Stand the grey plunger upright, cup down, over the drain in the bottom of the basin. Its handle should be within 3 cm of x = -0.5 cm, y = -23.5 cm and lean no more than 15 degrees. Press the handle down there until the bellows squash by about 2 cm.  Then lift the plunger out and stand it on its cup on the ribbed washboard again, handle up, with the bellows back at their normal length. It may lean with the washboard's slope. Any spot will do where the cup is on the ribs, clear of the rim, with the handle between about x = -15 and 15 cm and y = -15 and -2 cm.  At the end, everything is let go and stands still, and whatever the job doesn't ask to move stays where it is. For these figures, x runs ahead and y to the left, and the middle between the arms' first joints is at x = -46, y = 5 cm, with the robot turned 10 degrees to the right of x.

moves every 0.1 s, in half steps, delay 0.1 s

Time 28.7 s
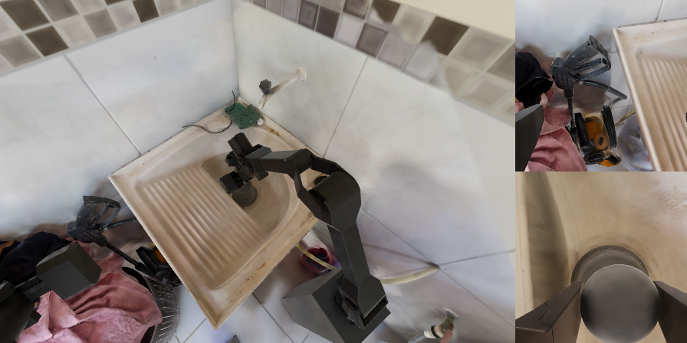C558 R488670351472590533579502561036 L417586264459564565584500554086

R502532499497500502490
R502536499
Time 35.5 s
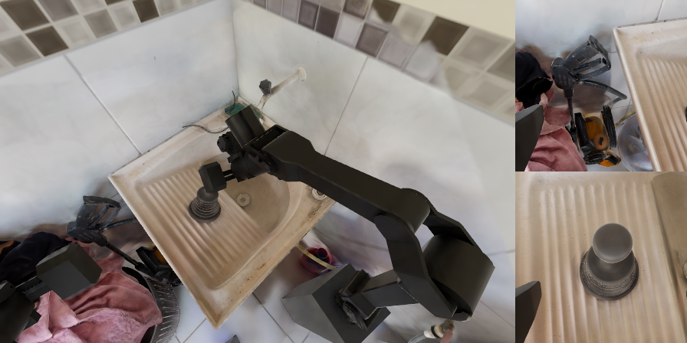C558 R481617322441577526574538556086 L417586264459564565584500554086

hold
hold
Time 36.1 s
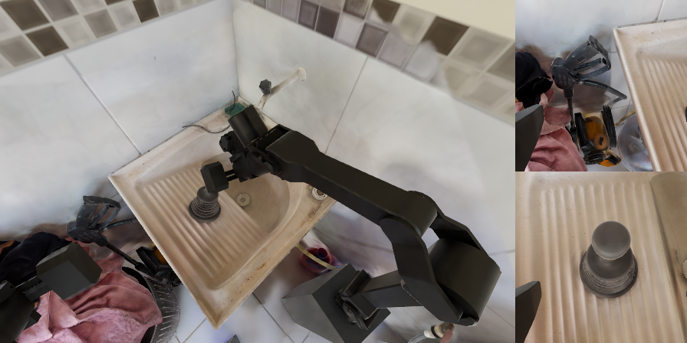C558 R481617322441577526574538556086 L417586264459564565584500554086

hold
hold
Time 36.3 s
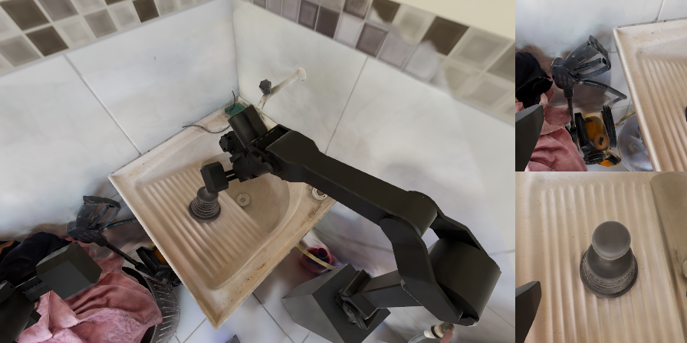C558 R481617321441577526574538556086 L417586264459564565584500554086

hold
hold
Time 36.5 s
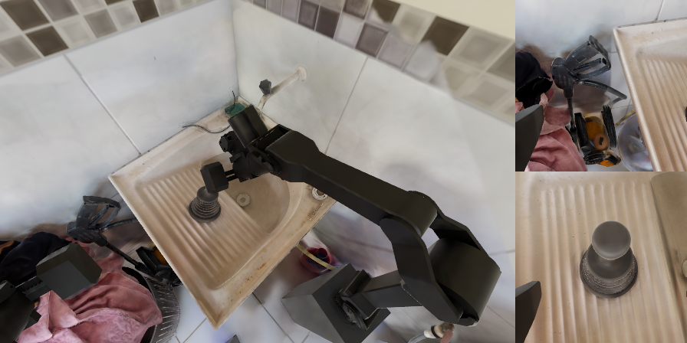C558 R481617321441577526574538556086 L417586264459564565584500554086

hold
hold
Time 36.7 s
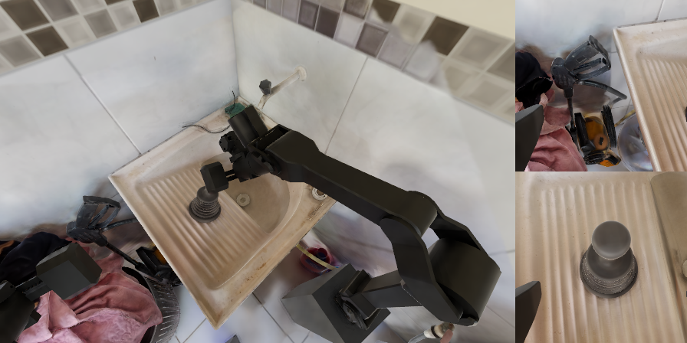C558 R481617321441577526574538556086 L417586264459564565584499554086

hold
hold
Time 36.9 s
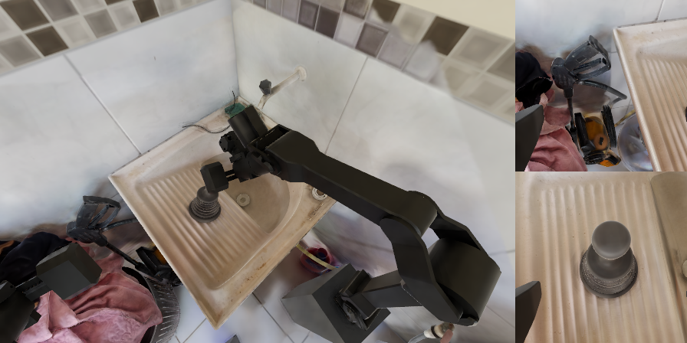C558 R481617321441577526574538556086 L417586264459564565584499554086

done
